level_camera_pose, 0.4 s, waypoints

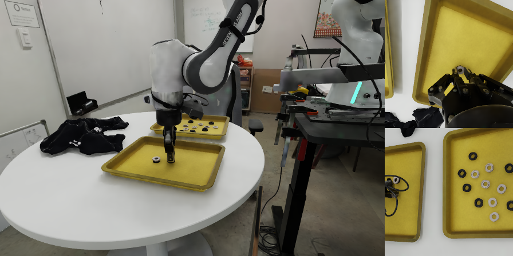R -72 315 574, 0 100 0, 2 0 -100, 23. Camera 342, 0 36 93, 100 1 0
R482579393500600500502500400023

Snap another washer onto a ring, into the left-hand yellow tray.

R481582393500600501501501400000
